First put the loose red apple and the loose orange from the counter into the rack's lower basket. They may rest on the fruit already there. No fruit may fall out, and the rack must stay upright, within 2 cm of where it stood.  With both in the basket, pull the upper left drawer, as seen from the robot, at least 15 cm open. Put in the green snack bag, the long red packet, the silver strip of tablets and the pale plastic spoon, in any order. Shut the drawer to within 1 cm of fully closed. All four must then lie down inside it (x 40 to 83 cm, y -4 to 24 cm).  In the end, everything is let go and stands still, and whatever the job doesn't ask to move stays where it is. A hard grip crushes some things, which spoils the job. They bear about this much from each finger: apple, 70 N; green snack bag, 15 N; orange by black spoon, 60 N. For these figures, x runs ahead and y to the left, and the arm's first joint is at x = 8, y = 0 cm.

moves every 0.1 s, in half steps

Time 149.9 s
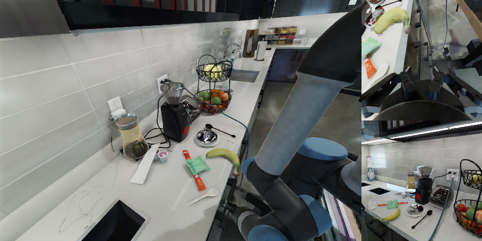C533 R548664325504577564582534454062

R504592501512502520500
R504560501507500513500
R502534502504500509500
R502518502
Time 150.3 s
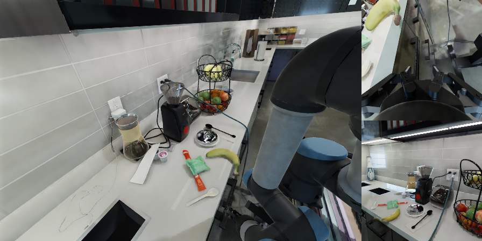C533 R549672325499575567579541455062

R500508500
hold
hold
hold
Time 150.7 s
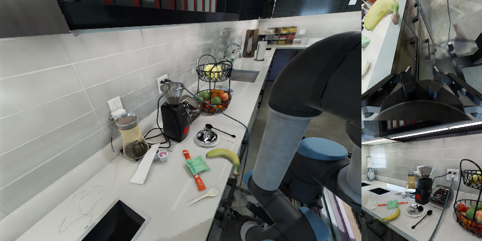C533 R549673325499574567579542455062

hold
hold
R496506509
R493514518
R485532538
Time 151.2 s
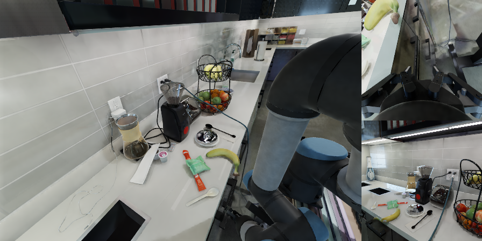C533 R548674326498574567578543455062

R478548555500502498500
R482558563
R486562566
R493560560
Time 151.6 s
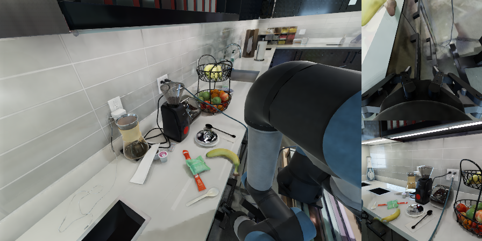C533 R546680333499574567578542454062

R497556556
R506542540
R513530524
R524518506
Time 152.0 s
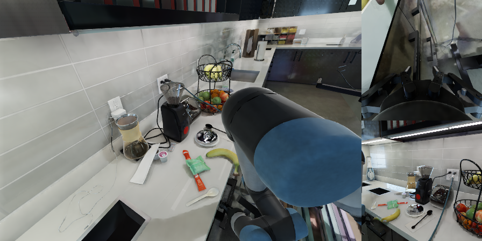C533 R546686338499574567578542454062

R533508492499500496500
R556502473497500493500
R576498459493500487500
R594496447491500483500
